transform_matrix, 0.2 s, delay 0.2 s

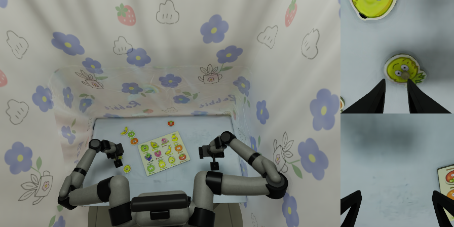R 304 -271 136, 1 0 -100, 1 100 0, 89. L 380 297 38, 1 -1 -100, -34 94 -1, 27. Camera -98 -44 1299, 52 -1 -85, -6 -100 -2
right matrix: -1.000 0.008 0.013 0.304 0.008 1.000 0.001 -0.271 -0.013 0.001 -1.000 0.136; gripper: 0.089
left matrix: -0.939 -0.344 0.010 0.380 -0.344 0.939 -0.012 0.297 -0.006 -0.015 -1.000 0.038; gripper: 0.027

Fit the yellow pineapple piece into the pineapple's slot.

right matrix: -1.000 0.007 0.011 0.304 0.007 1.000 0.001 -0.271 -0.011 0.001 -1.000 0.136
left matrix: -0.938 -0.347 0.006 0.377 -0.348 0.938 -0.013 0.309 -0.001 -0.014 -1.000 0.018
